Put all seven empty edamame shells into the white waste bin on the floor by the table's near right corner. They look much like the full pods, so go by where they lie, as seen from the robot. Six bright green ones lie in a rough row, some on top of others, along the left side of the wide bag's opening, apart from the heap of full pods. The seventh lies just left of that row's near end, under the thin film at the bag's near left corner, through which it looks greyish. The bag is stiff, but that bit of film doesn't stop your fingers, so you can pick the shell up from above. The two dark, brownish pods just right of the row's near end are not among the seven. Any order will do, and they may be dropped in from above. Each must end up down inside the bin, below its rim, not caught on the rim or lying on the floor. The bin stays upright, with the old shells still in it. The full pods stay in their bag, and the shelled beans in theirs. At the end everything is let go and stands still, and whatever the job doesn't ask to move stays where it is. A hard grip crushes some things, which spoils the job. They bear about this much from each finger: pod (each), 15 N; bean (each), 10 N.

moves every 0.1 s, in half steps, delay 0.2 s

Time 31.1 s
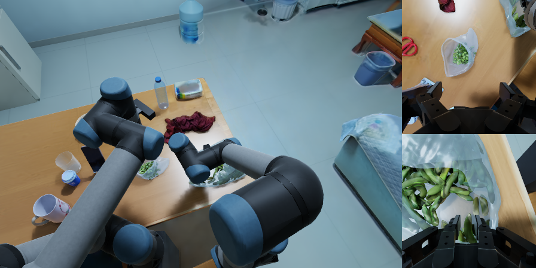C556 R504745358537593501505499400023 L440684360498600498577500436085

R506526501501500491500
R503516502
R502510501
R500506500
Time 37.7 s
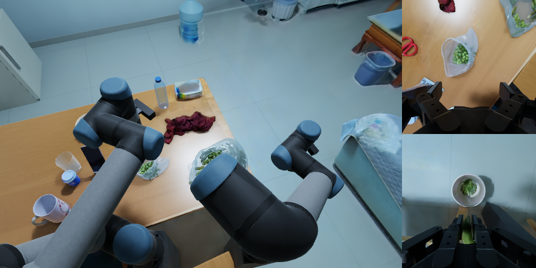C556 R592732360500600500540500408018 L440684360498600498577500436085

R394502491500488500500
R350504486499484502500
R316506482497480501500
R292506479497476501500
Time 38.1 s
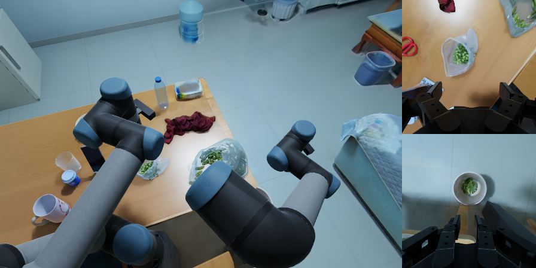C556 R585732360500600501543501410023 L440684360498600498577500436085

R279508477497474501500
R272508473500474500500
R271508471500474500500
R269508470500474500500
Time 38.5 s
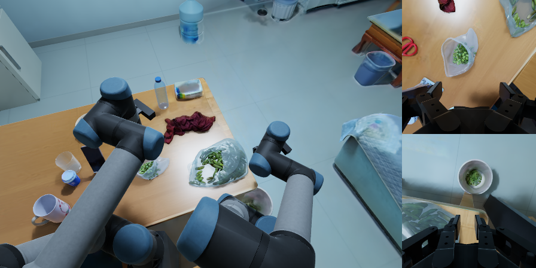C556 R562732359500600500551500414023 L440684360498600498577500436085

R269508470500474500500
R270514473500472500500
R270522473500470500500
R291538476500476500500
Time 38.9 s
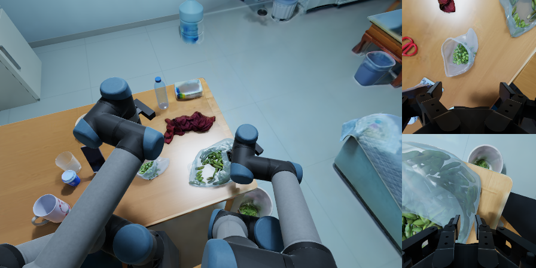C556 R535733356500600500560500420023 L440684360498600498577500436085

R309554478500480500500
R352556483500486500500
R388554485498492499500
R429540491
